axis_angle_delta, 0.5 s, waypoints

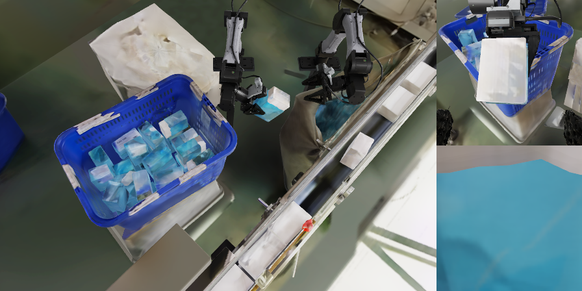R 371 -116 100, 16 83 -53, 99 -13 9, 67. L 366 43 202, 1 -94 -33, -98 6 -17, 83. Camera 1169 -313 1303, -46 1 -89, 1 100 0

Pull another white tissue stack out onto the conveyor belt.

right position: 0.2 2.6 1.7; rotation: 0.52 -0.58 0.63 7.8; gripper: 2.6
left position: 0.0 0.0 0.0; gripper: 8.4
